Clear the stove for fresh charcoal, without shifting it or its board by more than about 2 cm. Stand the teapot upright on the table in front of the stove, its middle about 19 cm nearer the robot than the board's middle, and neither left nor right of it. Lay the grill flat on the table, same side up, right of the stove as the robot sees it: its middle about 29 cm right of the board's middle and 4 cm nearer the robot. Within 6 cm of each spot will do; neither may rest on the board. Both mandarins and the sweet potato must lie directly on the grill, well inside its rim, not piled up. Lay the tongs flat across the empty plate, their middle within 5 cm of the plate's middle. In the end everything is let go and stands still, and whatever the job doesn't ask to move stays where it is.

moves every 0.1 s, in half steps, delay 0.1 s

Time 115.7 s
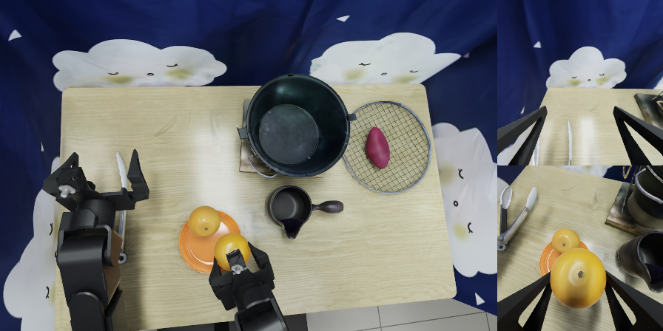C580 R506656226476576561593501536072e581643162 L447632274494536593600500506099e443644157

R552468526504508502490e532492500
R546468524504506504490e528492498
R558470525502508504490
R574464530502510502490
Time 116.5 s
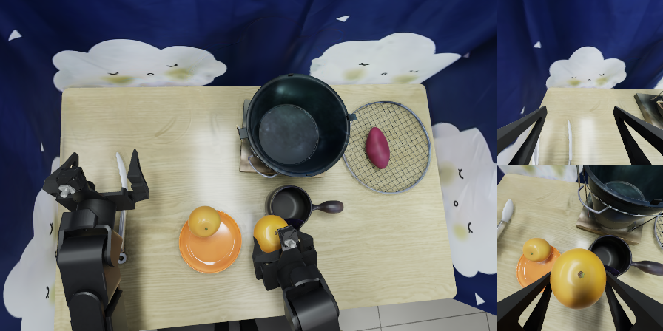C580 R527650236481577561596503527072e594639165 L447632274494536593600500506099e443644157

R550472526504506500490e532486506
R546472528506506502490
R556478528502508502490
R575476536504510498490
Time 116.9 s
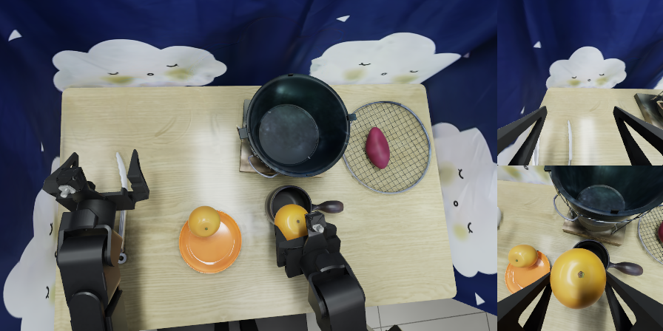C580 R538648241484578561598504521072e601636167 L447632274494536593600500506099e443644157

R550476528506506500490
R546478528506506500490
R552482532502506502490
R573480544504510498490
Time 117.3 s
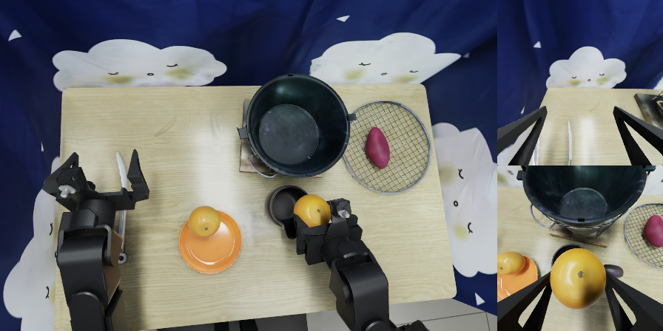C580 R548647246486578561599505517072e608632169 L447632274494536593600500506099e443644157

R554486532504508496490
R548496530502508496490
R555502536498508498490
R574502548500512496490
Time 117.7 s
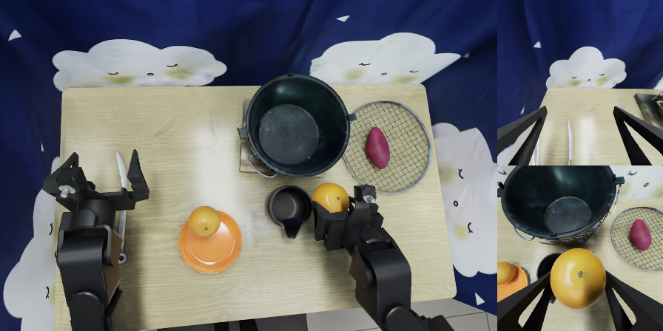C580 R557645252489578562599505511072e614628171 L447632274494536593600500506099e443644157

R555498534502508496490
R550506530500508498490
R555508538498508498490
R574510550498512496490
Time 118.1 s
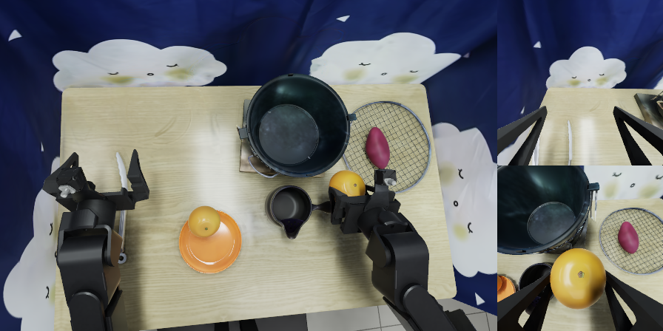C580 R567646259492578562600506506072e618625173 L447632274494536593600500506099e443644157

R553504536500508496490
R550508532500508496490
R551512538500508498490
R570514550500514498490
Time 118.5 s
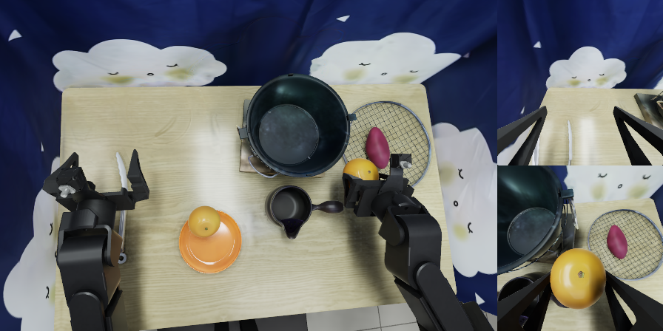C580 R576648266495579561600505501072e621623175 L447632274494536593600500506099e443644157

R553510534498510498490
R550512532498508498490
R553514540500508498490
R570516550498512496490
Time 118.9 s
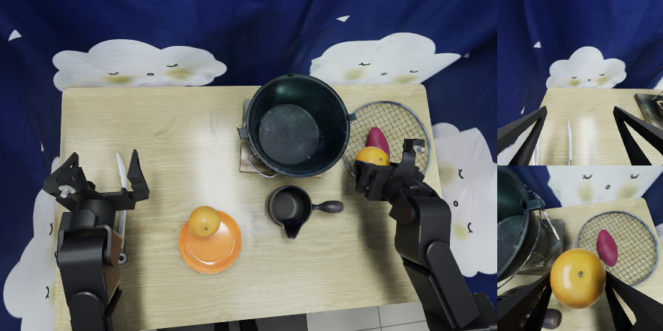C580 R585651273499579561600506495072e622622177 L447632274494536593600500506099e443644157

R552510534498508498490
R552510534498508498490
R555514538498508498490
R570514550500512496490
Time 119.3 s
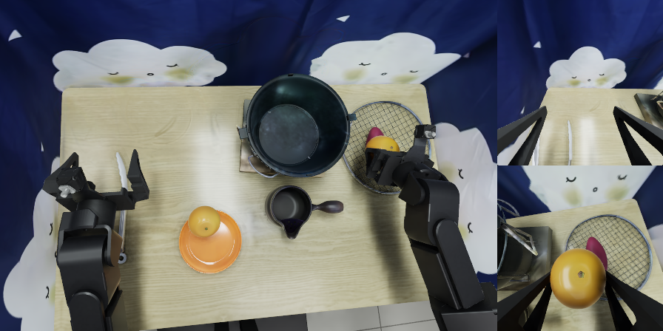C580 R594655281502580560599505490072e623620181 L447632274494536593600500506099e443644157

R554510532500510498490
R552512530498508498490
R555514538498508500490
R569512545498512498490
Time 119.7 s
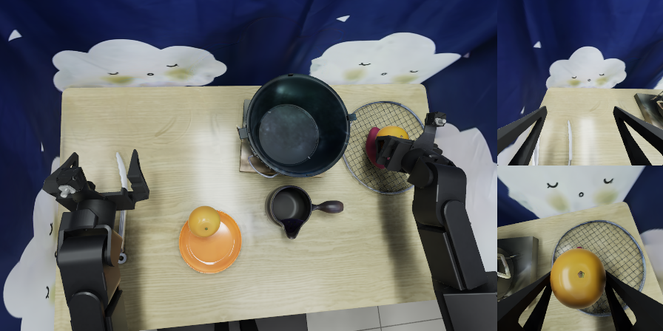C580 R602658288505580559599505485072e623620186 L447632274494536593600500506099e443644157

R556510530498510498490
R546510524498508498490
R538508523
R538504525500506500490
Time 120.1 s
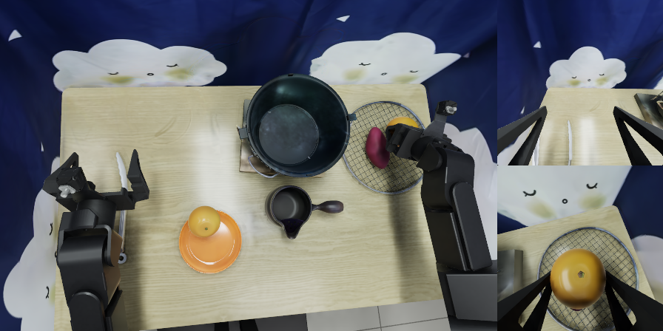C580 R611660294508581558598504480072e622618190 L447632274494536593600500506099e443644157

R533504519e495500516
R529504514498504498490e495500512
R525502512
R513502513500502500490
